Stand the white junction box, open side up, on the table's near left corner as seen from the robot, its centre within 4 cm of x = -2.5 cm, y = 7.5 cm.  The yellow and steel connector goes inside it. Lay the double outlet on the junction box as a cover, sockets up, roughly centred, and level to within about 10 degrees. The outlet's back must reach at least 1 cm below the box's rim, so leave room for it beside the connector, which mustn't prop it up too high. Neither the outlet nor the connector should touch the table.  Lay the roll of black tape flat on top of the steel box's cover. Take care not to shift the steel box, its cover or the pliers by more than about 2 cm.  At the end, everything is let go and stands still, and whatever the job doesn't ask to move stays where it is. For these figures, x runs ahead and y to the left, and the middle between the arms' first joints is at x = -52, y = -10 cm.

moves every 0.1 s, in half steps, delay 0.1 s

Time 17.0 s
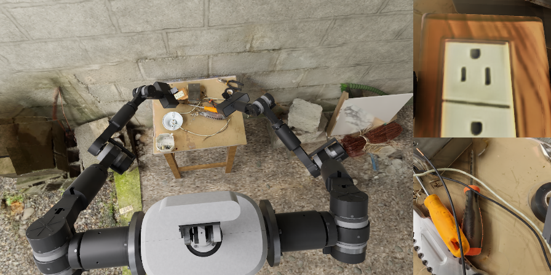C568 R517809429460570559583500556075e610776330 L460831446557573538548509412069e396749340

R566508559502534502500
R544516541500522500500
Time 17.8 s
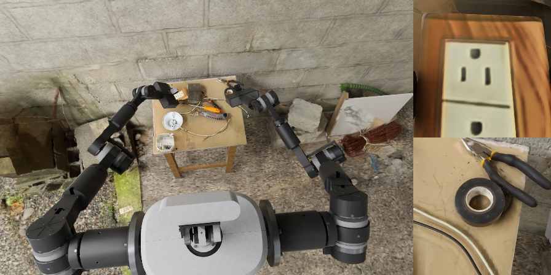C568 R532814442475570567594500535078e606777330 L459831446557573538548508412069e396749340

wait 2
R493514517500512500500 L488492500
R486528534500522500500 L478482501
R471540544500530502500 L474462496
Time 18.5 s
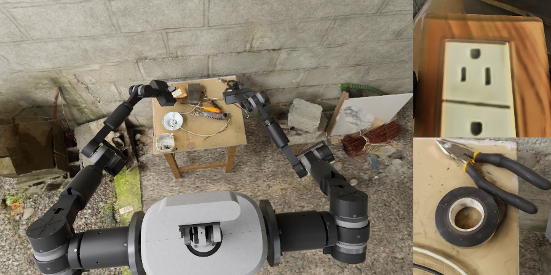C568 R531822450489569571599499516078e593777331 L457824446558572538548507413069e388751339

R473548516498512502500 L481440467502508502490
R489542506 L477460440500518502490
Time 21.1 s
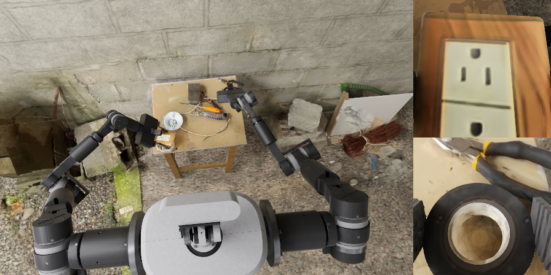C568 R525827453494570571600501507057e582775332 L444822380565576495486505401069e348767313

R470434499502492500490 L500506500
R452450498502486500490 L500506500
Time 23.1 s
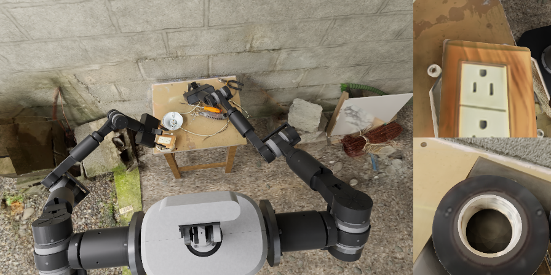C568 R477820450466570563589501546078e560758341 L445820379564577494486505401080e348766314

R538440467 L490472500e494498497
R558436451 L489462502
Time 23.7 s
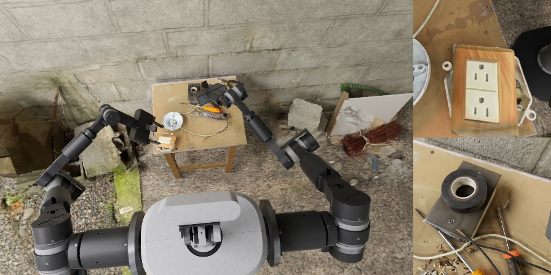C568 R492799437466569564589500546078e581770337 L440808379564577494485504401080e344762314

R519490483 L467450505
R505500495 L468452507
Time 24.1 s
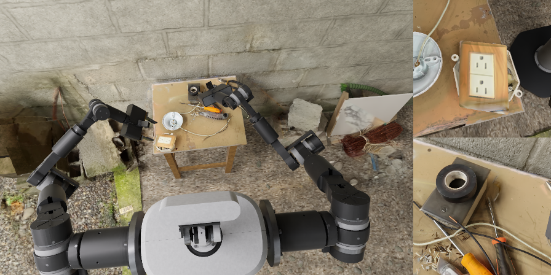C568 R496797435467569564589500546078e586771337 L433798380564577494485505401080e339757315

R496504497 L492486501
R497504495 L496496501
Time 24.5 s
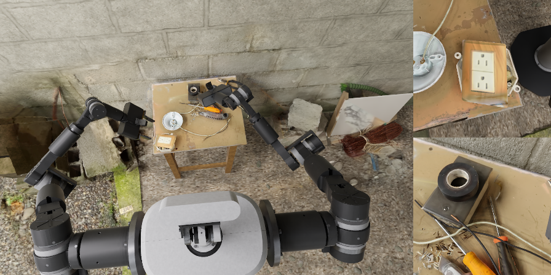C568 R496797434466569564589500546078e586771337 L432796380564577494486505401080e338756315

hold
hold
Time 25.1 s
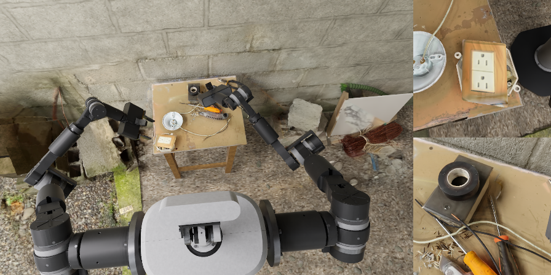C568 R496798434466569564589500546078e586771337 L432796380564577494486505401080e338756315

hold
hold
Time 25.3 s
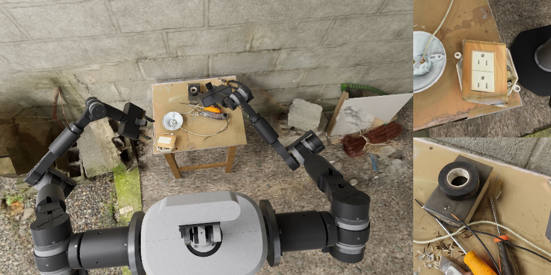C568 R496798434466569564589500546078e586771337 L432796380564577494486505401080e338756315

hold
hold
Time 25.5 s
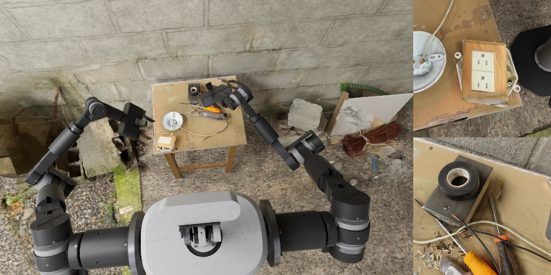C568 R496798434466569564589500546078e586771337 L432796380564577494486505401080e338756315

hold
hold
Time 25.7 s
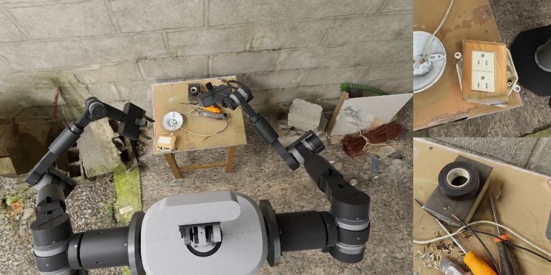C568 R496798434466569564589500546078e586771337 L432796380564577494486505401080e338756315

done
